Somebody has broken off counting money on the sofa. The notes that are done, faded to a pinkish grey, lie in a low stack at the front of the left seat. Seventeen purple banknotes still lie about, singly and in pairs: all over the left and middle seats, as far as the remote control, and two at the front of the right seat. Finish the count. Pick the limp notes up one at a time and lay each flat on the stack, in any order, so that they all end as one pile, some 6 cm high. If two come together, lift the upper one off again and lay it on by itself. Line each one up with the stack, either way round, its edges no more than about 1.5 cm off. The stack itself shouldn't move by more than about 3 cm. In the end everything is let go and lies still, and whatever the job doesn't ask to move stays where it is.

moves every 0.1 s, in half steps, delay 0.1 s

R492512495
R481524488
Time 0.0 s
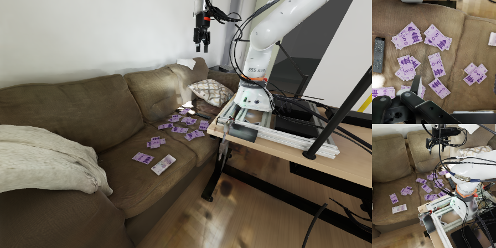C534 R520519455502599486444490418088e623426412

R461550475
R444572462
R423600446
R409620437499500497500
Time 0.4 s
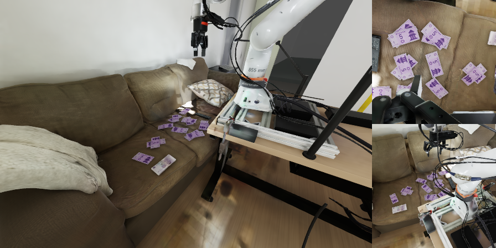C534 R514527451501599487445490417088e617423415

R399634431
R393642429499500494500
R390644427499500494500
R385644427499498494500
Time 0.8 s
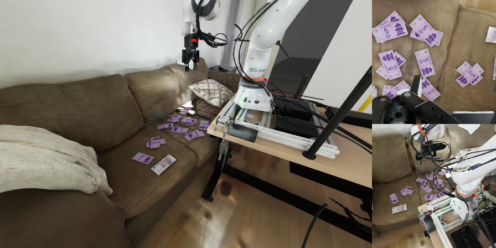C534 R501546441502599489447492416088e597418423

R379644425496498495500
R377646426497498493500
R377648429499498494500
R375652428
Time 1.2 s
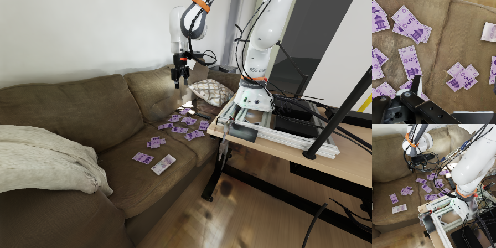C534 R487565431504599490449494414088e568419432

R377654426498500496500
R377654426499500494500
R376654430500498496500
R374654434
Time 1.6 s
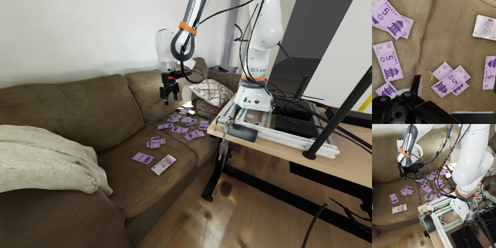C534 R472585420506599489450494413088e542432437

R374654436502498497500
R373656438
R373656438504498498500
R373656438506498499500
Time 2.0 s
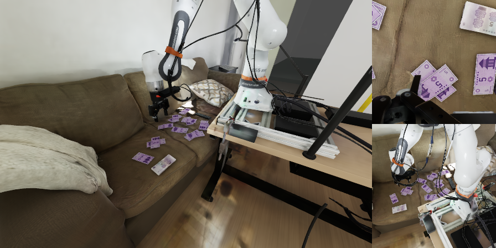C534 R457606409508599489452494412088e522451434

R375656439507498497500
R378654439508498495500
R380656442508498495500
R382656443507498497500
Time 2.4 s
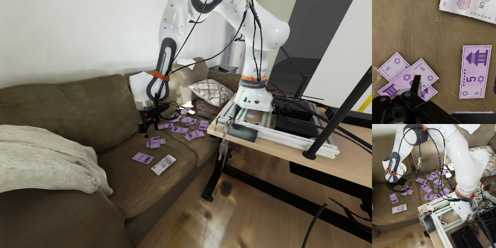C534 R442626399509599490454495412088e511475428

R397654453507498497500
R410650459506498499500
R433634474
R451620483
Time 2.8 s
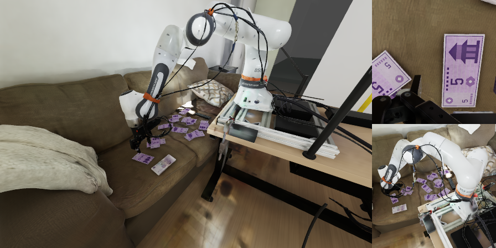C534 R431646391510599490455496411088e508500422

R467590496
R476566501
R479536503
R481516504
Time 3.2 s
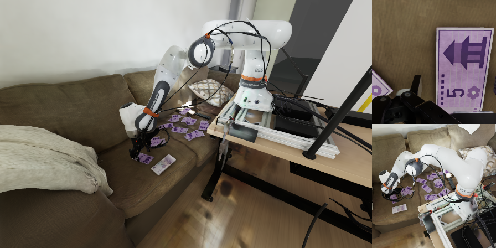C534 R429659390510599491454496411088e510517420

R485504505
R490498505
R494498506
R497498505
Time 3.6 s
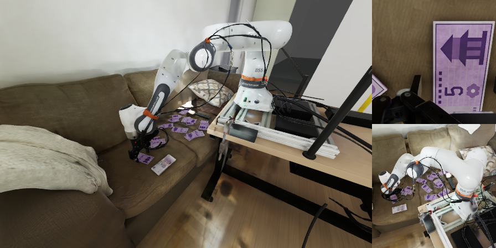C534 R428659390509599491454496411088e511520419

R497500505
R498502503
hold
hold
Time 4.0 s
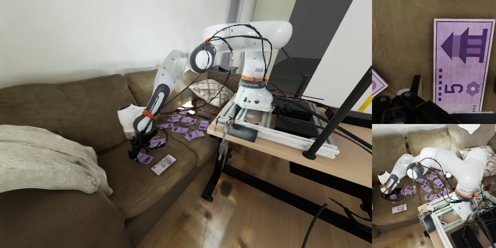C534 R427659390510599492455498411088e512521419

hold
hold
hold
hold
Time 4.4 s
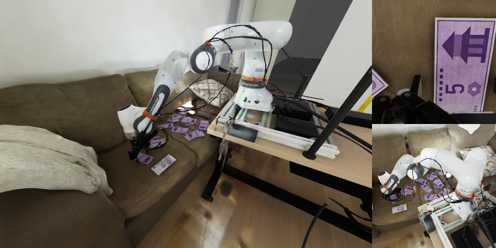C534 R427659390510599493455498411088e512522419

hold
R502496501
R502496501500502500483
R503496499500502500483
R502496501500502500460
R502496501500502500460
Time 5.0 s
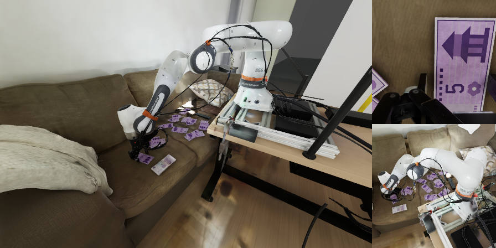C534 R427659391510599493455499411068e512522419

R499498497500502500460
R503502495498502499460
R503484495498502499460
R503468495498502499460
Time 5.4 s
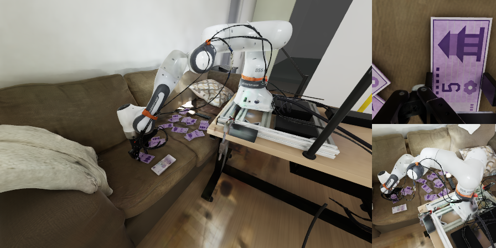C534 R427659391510599493455499411062e512520419

R511430490498484503490
R518394487497468505490
R548382476496432510490
R580380468496402510490
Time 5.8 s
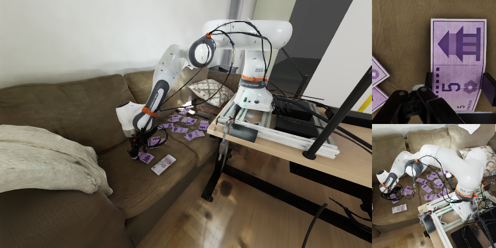C534 R427650389507600494466497406062e510510418

R609404463496382510490
R627428460496372510490
R638454458498368511490
R640470456499368509490e515400484
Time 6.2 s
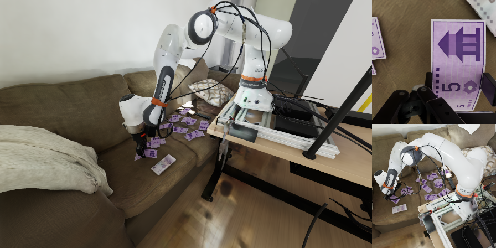C534 R440641381504600498525497403062e509492417

R639494453499384509490
R632510449500400507490
R596534464501432506490
R561550479501460506490
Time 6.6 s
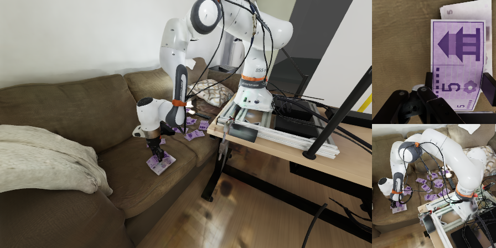C534 R460644373503600500569498428062e510486414

R521548492500480504490
R498546499498488506490
R487532499497492505490
R479520496497492505490
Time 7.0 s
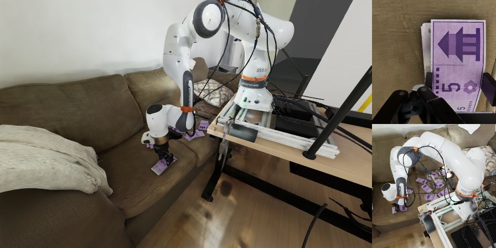C534 R466650373503600501574498432062e511488410

R478510490497492505490
R478506490497494505490
R482504491497494505490
R484506492497494505490
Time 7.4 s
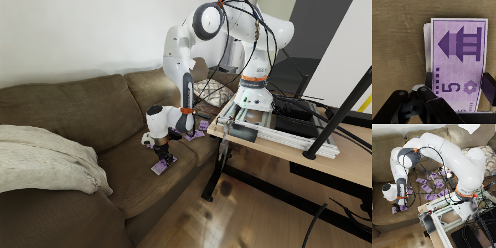C534 R465651373502600501574499433062e511490410

R487506491498494503490
R490506496
R495504497
R497502498
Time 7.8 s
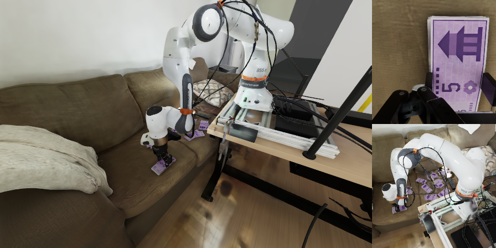C534 R463651372501600500576499435062e510491410

hold
hold
hold
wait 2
R502498501500502500526
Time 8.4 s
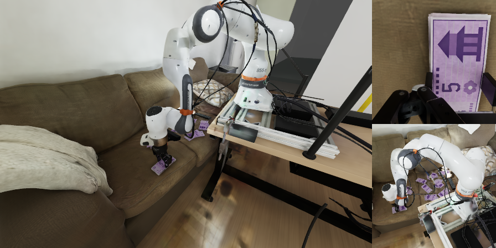C534 R463652372501600500576499435062e510492410

R502498501500502500526
R501482503500502500526
R501466503500502500519
R490448531498492499511
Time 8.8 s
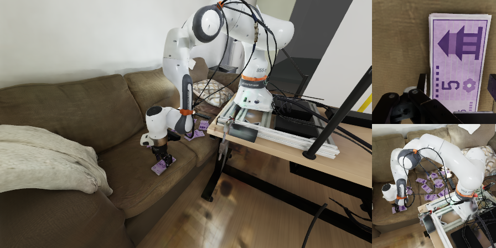C534 R462651372500600500576499435085e510491411

R480432561499482497500
R466438609497458493500
R457448646495440490500
R452464668491422487500
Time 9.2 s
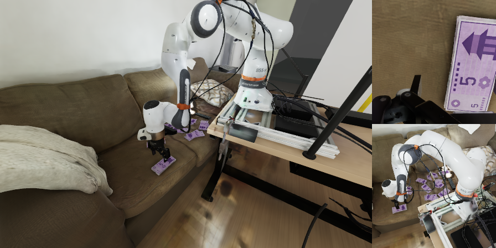C534 R455645383500600499586500449088e509488420

R448478674490410486500
R446490667487408487500
R439502655486410489500
R441526629487424491500
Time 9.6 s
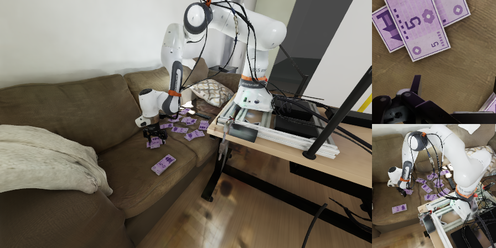C534 R447642411506600497599494492088e509489443

R446548610487438494500
R462570566489462495500
R478584531492480495500
R489574502495490497500
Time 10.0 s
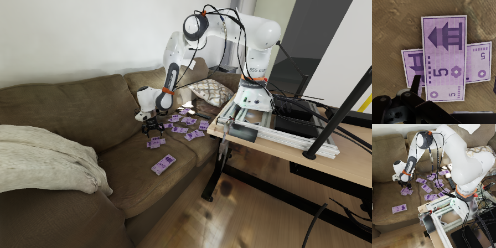C534 R442650427509599494598492517088e511498455

R492560490495496497500
R490534489
R487514491
R487500494
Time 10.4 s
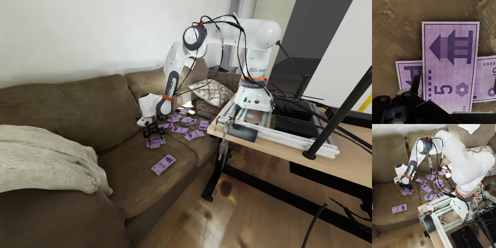C534 R442658426509599493598492518088e511506455

R490496496
R495494497
R497496498
R498496496
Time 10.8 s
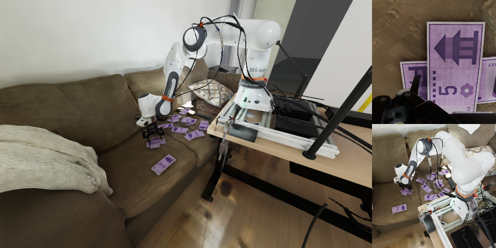C534 R441657426509599493598492519088e511507455

hold
hold
hold
hold
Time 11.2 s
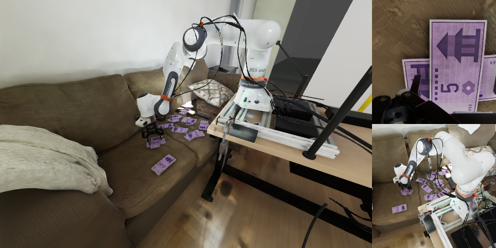C534 R441657426510599493598491519088e511507455

hold
hold
hold
hold
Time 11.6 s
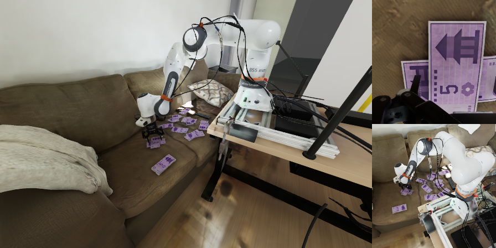C534 R441657426510599492598491519088e511508455

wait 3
R499502502
R499504502497500501500
R498506503
R498508503494500501500
R496506502
R496504500
R494504498
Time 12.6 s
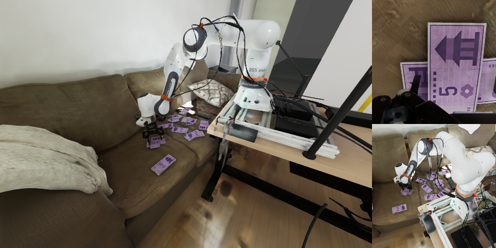C534 R441658427510599491598492519088e512508456

R495502497
R495502497
R497502498
hold
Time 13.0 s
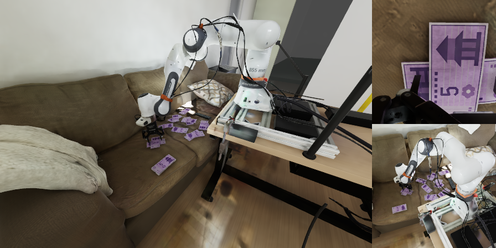C534 R440658426510599490598492519088e512509456

hold
hold
hold
R499500502499500502483
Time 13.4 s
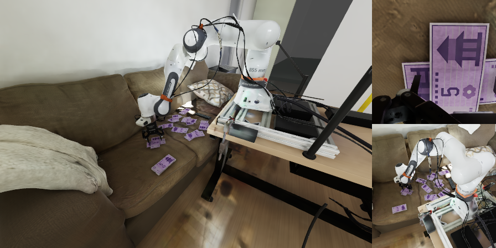C534 R440658426510599490598492519088e512509456

R499500502499500502483
R499500502499500502460
R500500500499500502460
R500500500500500500460
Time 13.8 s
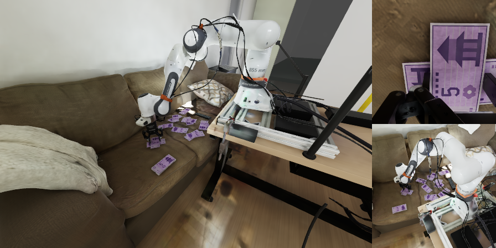C534 R440658426510599490598492519062e512509456

R500500500500500500460
R502482501500500500460
R502466501500500500460
R510432485503508499490e493422496
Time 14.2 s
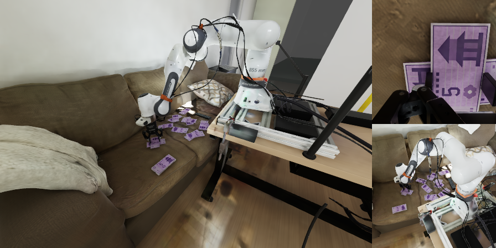C534 R440658426509599489598493519062e512507456

R520400468503516499490e490386489
R546390425511540498490
R570390390517562496490
R593412362522582495490
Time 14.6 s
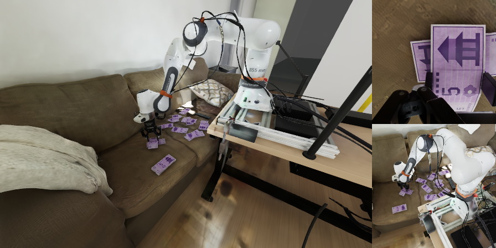C534 R440647416506599487600495504062e510499451

R604432348525594497490
R606448349525598497490
R600456355523600501490
R587476371519582503490
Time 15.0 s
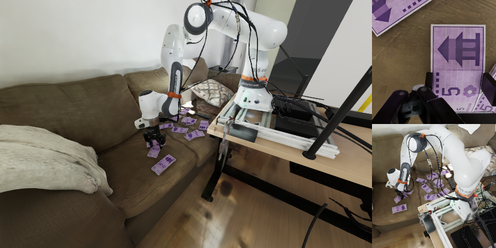C534 R454642389503600493591494459062e509487430

R577492388517564504490
R554522430512542503490
R533546467509526501490
R513550499506516502490
